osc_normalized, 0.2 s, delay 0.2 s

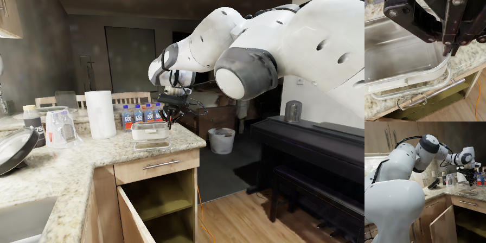R 802 105 115, 21 10 -97, -45 -87 -19, 5. Camera 9 418 356, 87 -42 -25, -44 -90 -3

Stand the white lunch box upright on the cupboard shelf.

[-0.001, 0.000, 0.002, 0.000, 0.000, 0.000, 0.99]
